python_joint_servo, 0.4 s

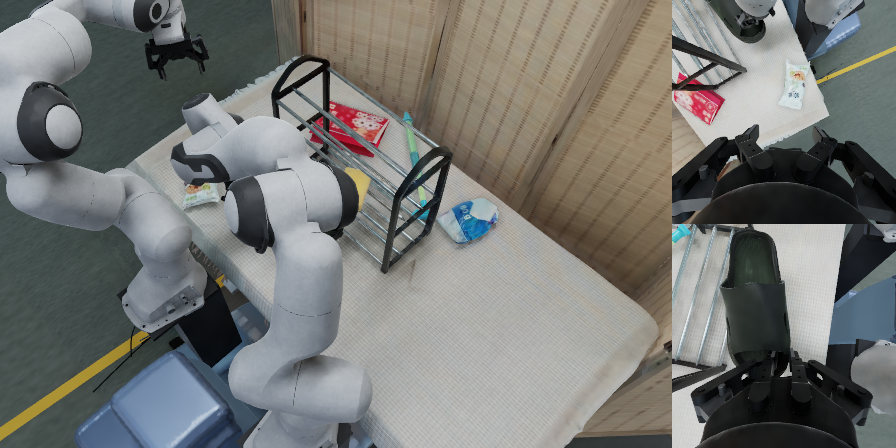R joints 35 29 35 -108 -29 111 119, 256 239 123, 6 -34 -94, -98 -17 0, 18. L joints 3 -30 35 -134 17 108 101, 309 536 344, 0 0 -100, -88 48 0, 85. Camera -145 -490 1299, 37 38 -85, 72 -70 0
right.servo_j([0.614, 0.509, 0.614, -1.878, -0.499, 1.929, 2.085])
right.gripper.move(0.018)
left.servo_j([0.044, -0.527, 0.606, -2.347, 0.304, 1.883, 1.767])
left.gripper.move(0.085)

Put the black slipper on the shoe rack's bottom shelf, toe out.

right.servo_j([0.523, 0.454, 0.641, -2.031, -0.640, 2.066, 1.819])
right.gripper.move(0.000)
